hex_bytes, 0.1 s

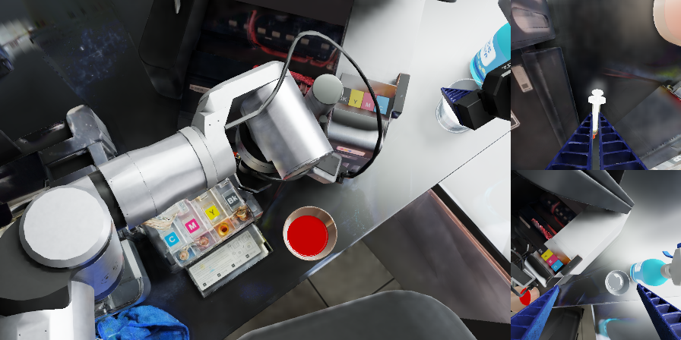R 269 661 259, -29 83 48, 86 0 52, 103. L -1 913 203, -6 100 2, -32 0 -95, 9. Camera 929, 0 98 20, 100 0 0

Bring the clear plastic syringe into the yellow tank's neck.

800800800800800800000807802801800800800FFF
